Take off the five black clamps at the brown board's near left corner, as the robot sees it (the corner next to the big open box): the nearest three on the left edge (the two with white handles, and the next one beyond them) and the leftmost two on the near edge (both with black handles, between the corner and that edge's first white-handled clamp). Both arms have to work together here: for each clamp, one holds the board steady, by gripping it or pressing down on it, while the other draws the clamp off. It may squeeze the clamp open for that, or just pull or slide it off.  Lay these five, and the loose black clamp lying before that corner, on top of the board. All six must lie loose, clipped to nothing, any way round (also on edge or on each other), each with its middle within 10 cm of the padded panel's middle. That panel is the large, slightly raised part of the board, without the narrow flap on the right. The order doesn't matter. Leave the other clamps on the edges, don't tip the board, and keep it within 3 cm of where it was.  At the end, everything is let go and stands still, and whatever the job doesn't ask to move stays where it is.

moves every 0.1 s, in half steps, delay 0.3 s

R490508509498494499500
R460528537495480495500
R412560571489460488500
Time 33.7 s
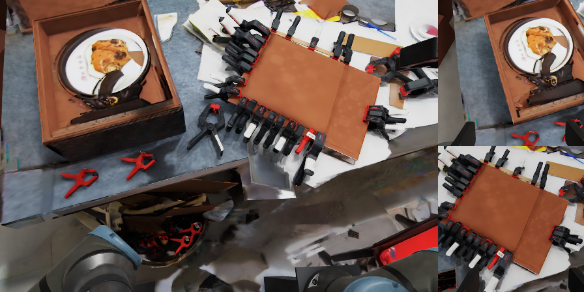C566 R585589332497588547600501503087 L401586323494587549600504505088

R365596597484440483500
R326632604481424480500
R297664597478412479500
R281690574476406479500
R278708544476404479500
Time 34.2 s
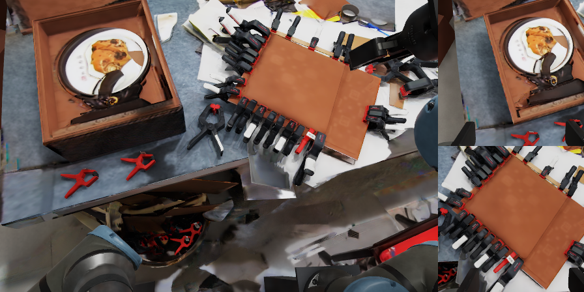C566 R568602345492592539595495531087 L401586323494587549600504505088

R289714514477406483500
R313706486480414486500
R348684469483426490500
R388646464488444493500
R432592473493464496500
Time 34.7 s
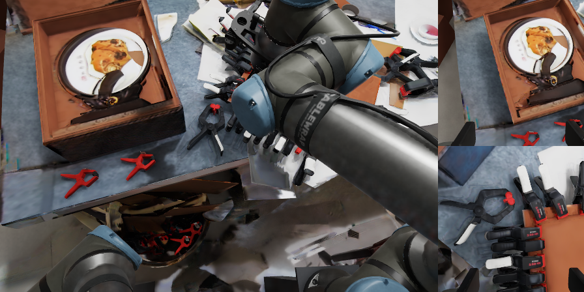C566 R519646357488598513548494588087 L401586323494587549600504505088

R472540486495484497500
R493510498
hold
hold
hold
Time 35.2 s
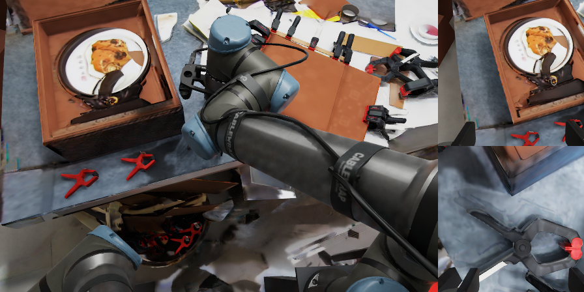C566 R500671351490599501516500599087 L401586323494587549600504505088

hold
R496510501500500502470
R492522500501500504470
R492524500501500504473
R494526499500498502490
R494528499
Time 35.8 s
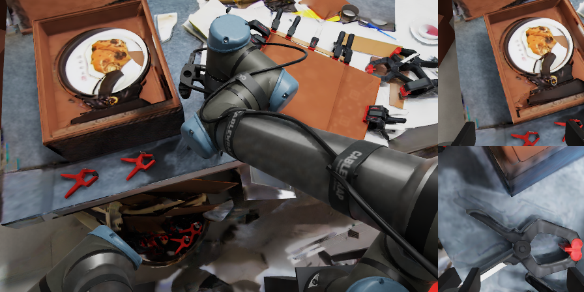C566 R500672351489599501516500599076 L401586323494587549600504505088

R493528498500498502500
R493526498
R493528498
R496526499500498502500
R496526499
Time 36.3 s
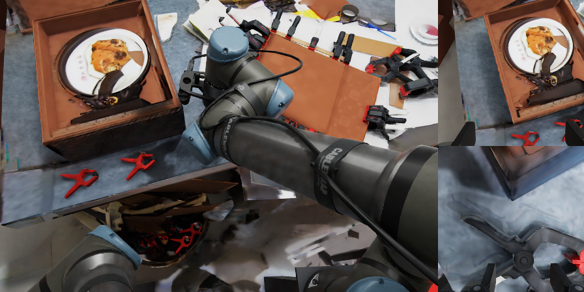C566 R498678351487599502515500599057 L401586323494587549600504505088

R496528499
R496526499
R496526499
R498528499
R498528499
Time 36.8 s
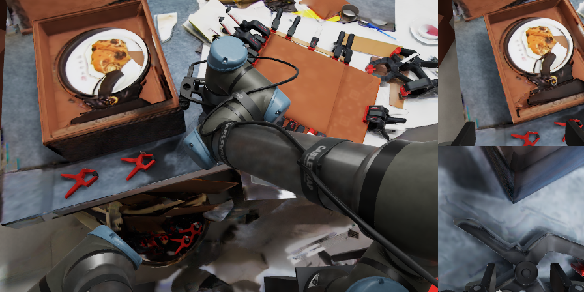C566 R497684351486599502514500599057 L401586323494587549600504505088

R500516498500502500460
R500504498500500500460
R500500498500500500460
R500500500500500500462
R500500500500500500463
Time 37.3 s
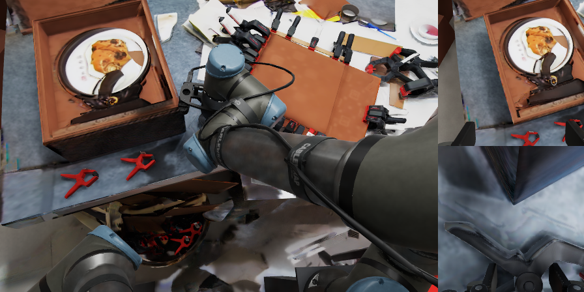C566 R496688351486599502514500599047 L401586323494587549600504505088

R500500500500500500464
R500500500500500500464
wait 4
R506468501
R510434500
R515406501
R515406501
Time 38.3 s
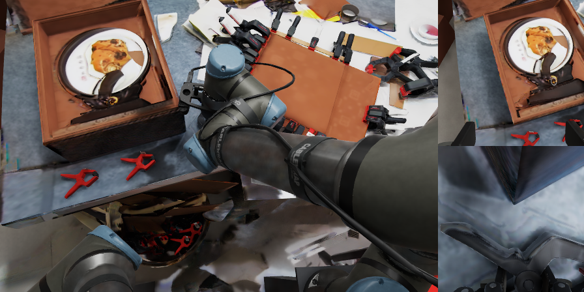C566 R496688351486599502514500599036 L401586323494587549600504505088

R517408504
R518406506
R530400515
R543394523
R533430519
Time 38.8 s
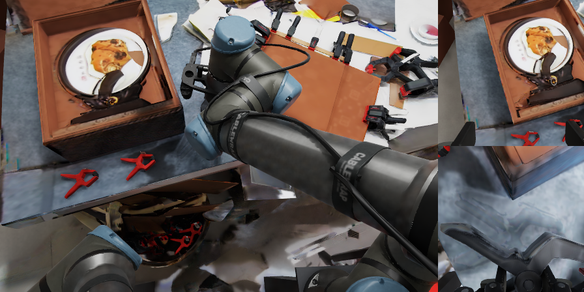C566 R500669351486599502514500599036 L401586323494587549600504505088

R514470507
hold
hold
hold
hold
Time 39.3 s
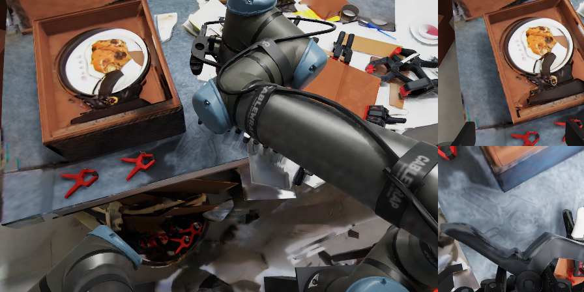C566 R506654354486599502514500599036 L401586323494587549600504505088

R512502514
R547510550500506502490
R600522597501514504490
R656536635503522505490
R703546648505524505490
R739552643507524504490
R755552623507524504490
R745550594507522504490
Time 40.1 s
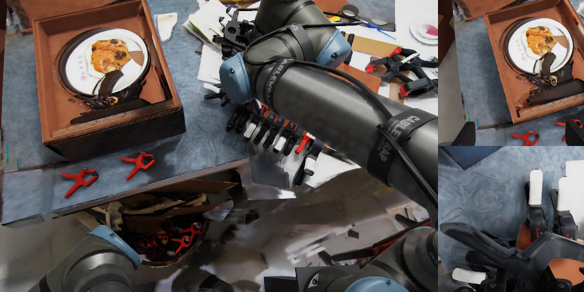C566 R526658372484599505523499597036 L401586323494587549600504505088

R706544561505520503490
R636530533502512501490
R561514514
R515502504
hold
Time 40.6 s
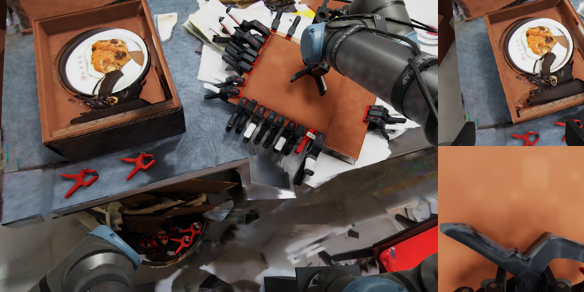C566 R578669395483598512540495592036 L401586323494587549600504505088

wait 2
R500510500
R500520500
R500530500
R500532500
R500520500500500500518
R500510500500500500518
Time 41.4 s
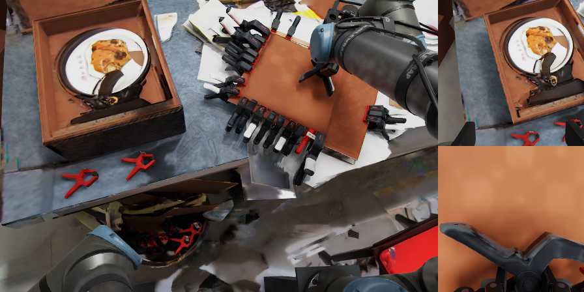C566 R583672396483598513541495591036 L401586323494587549600504505088

R500502498500500500518
R500502498500500500510
hold
hold
hold
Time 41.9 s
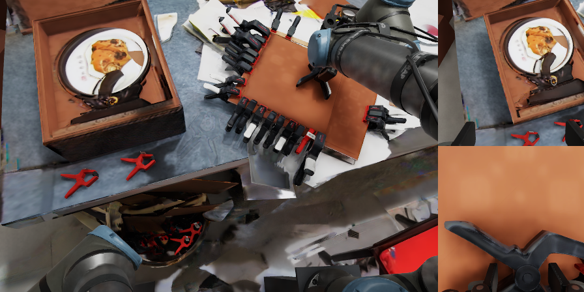C566 R583675396482598513541495591054 L401586323494587549600504505088

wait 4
R507462496
R514426490
R507402511500500500460
R494408534500500500460
R492444533500500500460
R497478513500500500466
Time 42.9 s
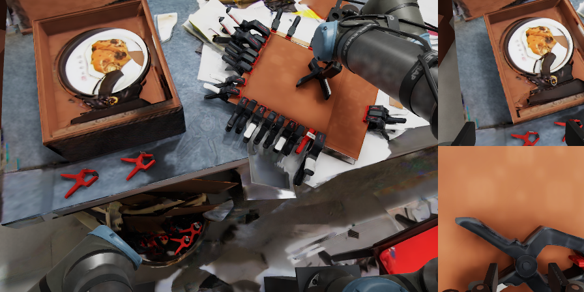C566 R584667395483598513541495591052 L401586323494587549600504505088

R501502498500500500482
R500502500500500500490
hold
hold
hold
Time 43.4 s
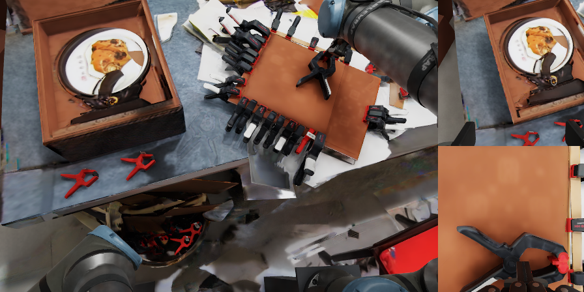C566 R583658399482598513541495591000 L401586323494587549600504505088

R496508515501506506500
R484528551505518521500
R473548591509532539500
R469560610512538551500
R475556601510534549500
R486540567507522535500
R495518530502510516500
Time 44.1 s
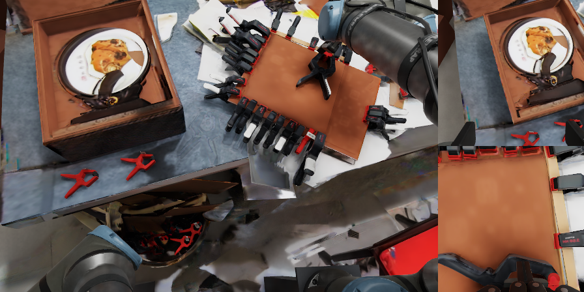C566 R579663410469593520553499585000 L401586323494587549600504505088

R499504506
hold
hold
hold
R500502500
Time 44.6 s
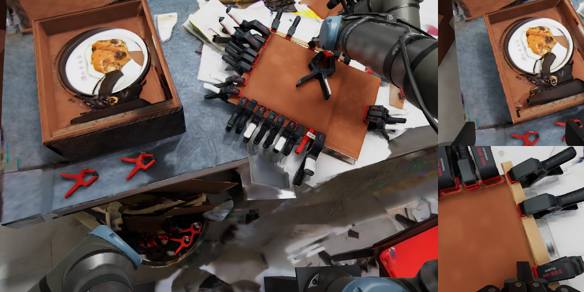C566 R577670421455585528563507577000 L401586323494587549600504505088

R498504500
R498506500
R498508500
R498508500
R498508500
R498508500
R498510500
R498508499
R500508498
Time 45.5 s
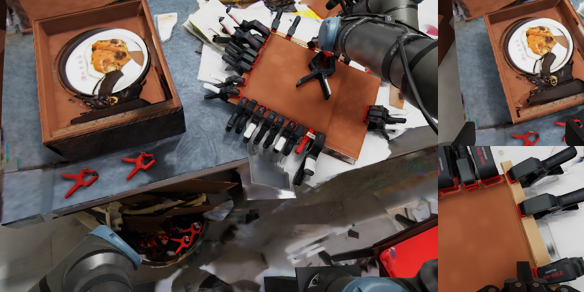C566 R577671421455585528563507577000 L401586323494587549600504505088

R500508498
R498508500
R498508500
R498508500
R498508499
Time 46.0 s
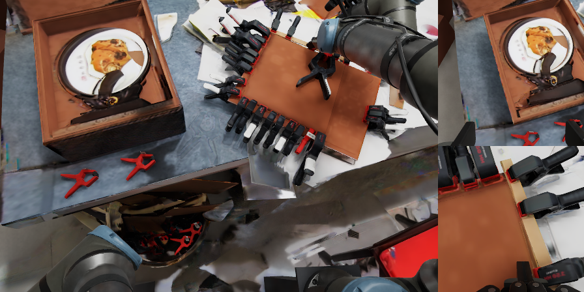C566 R576672421455585529563507577000 L401586323494587549600504505088

R498510499
R498510499
R500508500
R500508500
R500508500
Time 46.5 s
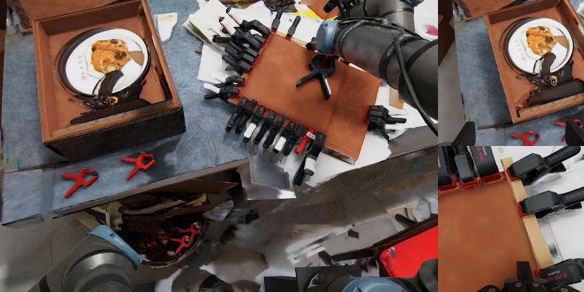C566 R576673421455585529563507577000 L401586323494587549600504505088

R498508500
R498508499
R500508498
R500510498
R500510500
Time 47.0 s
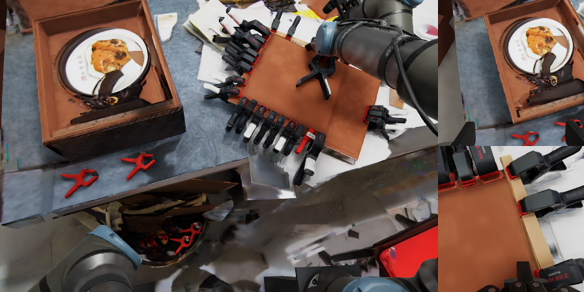C566 R576674421455585529563507577000 L401586323494587549600504505088

R500510500
R500508500
R500508500
R500508498
R500508498
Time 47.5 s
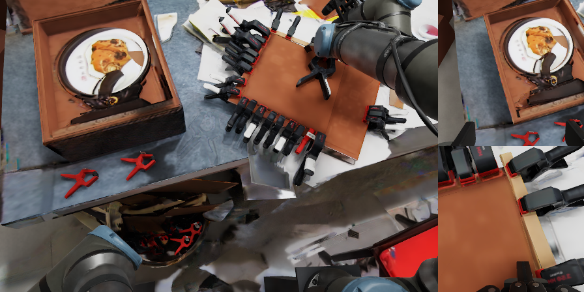C566 R576675421455585528563507577000 L401586323494587549600504505088

R500510498
R500500500
hold
hold
hold
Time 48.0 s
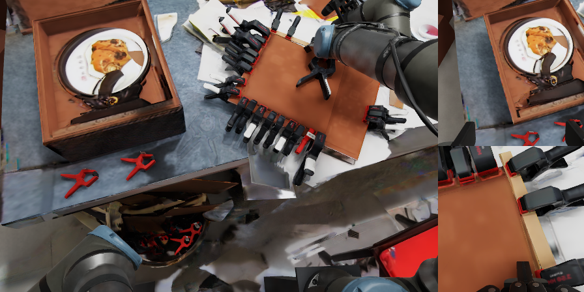C566 R576676422455585529563507577000 L401586323494587549600504505088

R500502500
R500504502
R500504502
R500506502
R500506500
R502508501
R502508500
R502510500
R502510500
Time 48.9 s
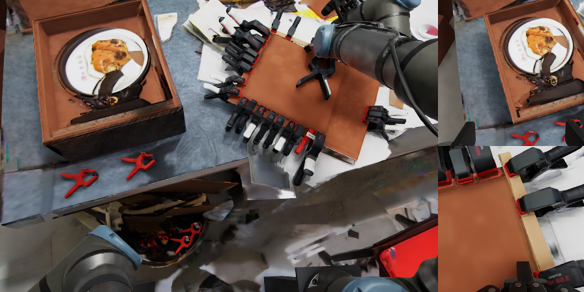C566 R576676422455585529563507577000 L401586323494587549600504505088

R502512500
R501512498
R501512498
R501510498
R501510498
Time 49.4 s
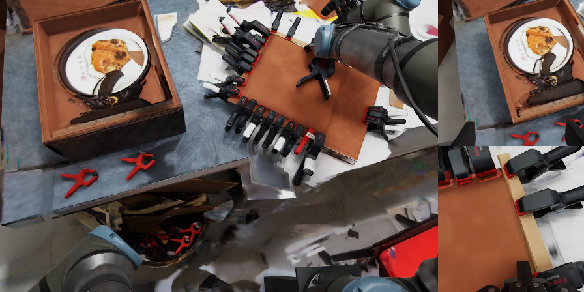C566 R576676422455585529563507577000 L401586323494587549600504505088

R501508496
R501508496
R501508496
R501506496
R501506496
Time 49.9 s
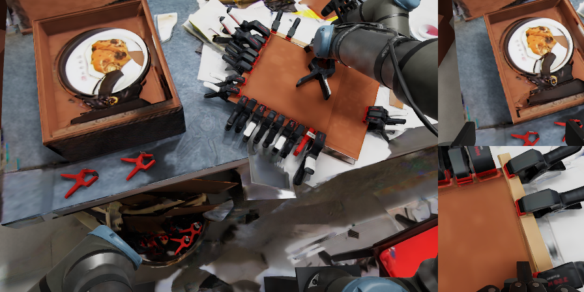C566 R576677422455585529563507577000 L401586323494587549600504505088

R499506496
R499508496
R501508496
R501508496
R501510496
R501510496
R501510496
R499510496
R499510496
R501508496
R501508496
R501510496
R499508496
R499510496
R501510496
R501510496
R501510496
R501510496
R501510496
R501510496
R501510496
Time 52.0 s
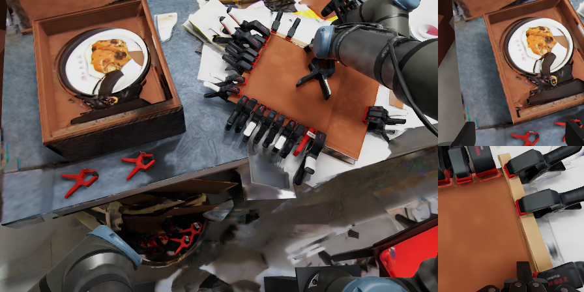C566 R576677422455585529563507577000 L401586323494587549600504505088

R501510496
R501510496
R501510496
R501510496
R501510496 L500502502
R501510496 L500504510501506504500
R501510496 L499510523501512506500
R501510496 L501518537502520510500
R501510496 L506524548503526514500
R501510496 L512530559504532517500
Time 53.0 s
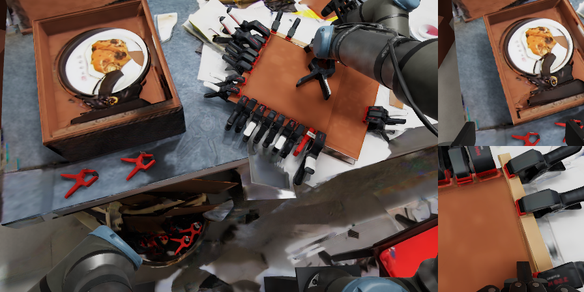C566 R576677422455585529563507577000 L401586324494587549600505503088

R501510496 L519536569505536519500
R501510496 L527542578505540521500
R501510496 L539548583506544525500
R501510496 L554554586507548527500
R501510496 L568558586509550527500
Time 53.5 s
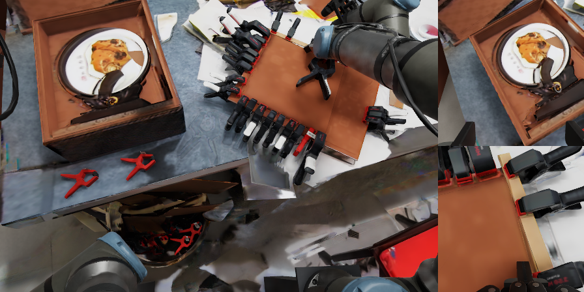C566 R576677422455585529563507577000 L403592337495584553597517481088

R501510496 L584562584511552528500
R501510496 L599564577513554530500
R501510496 L614568569514556532500
R501510496 L625570558516556531500
R501510496 L637572547518556531500
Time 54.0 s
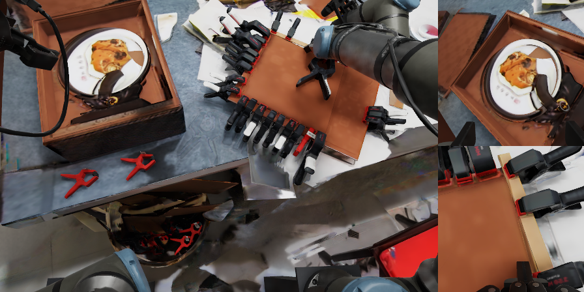C566 R576677422455585529563507577000 L418605357500580560576539449088

R501510496 L647570530520556530500
R499510496 L652568514519554528500
R501510496 L654566497521552528500
R501510496 L650564484521550526500
R501510496 L647558468521550526500
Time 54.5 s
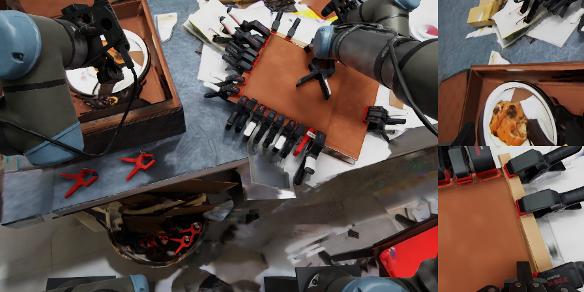C566 R576677422455585529563507577000 L448620368510571569535562430088

R501510496 L640554458522546523500
R501510496 L629548448522544523500
R501510496 L617544440521538520500
R499510496 L604536437521536518500
R499510496 L593532436518532514500
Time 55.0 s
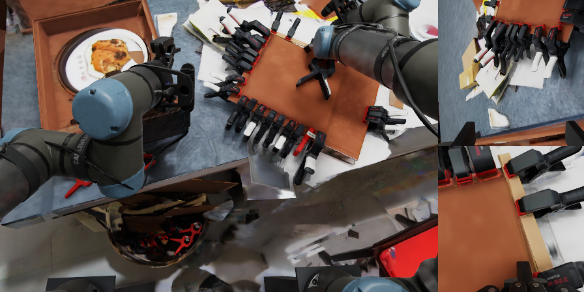C566 R576677422455585529563507577000 L482633362525562574494577437088

R501510496 L578528440517528512500
R501510496 L565522445515522511500
R501510496 L548518453513518509500
R501510496 L535512465508514506500
R501510496 L520508479505508503500
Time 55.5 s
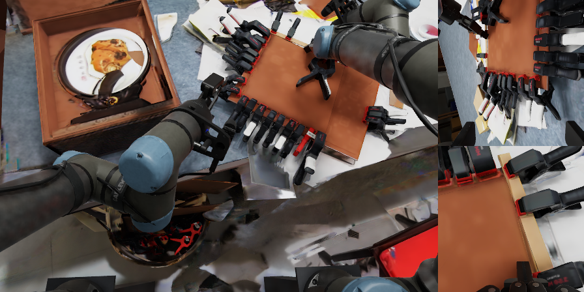C566 R576677422455585529563507577000 L504641349537555575470584454088

R501510496 L510504489
R501510496 L503502497
R501510496
R499510496
R501510496
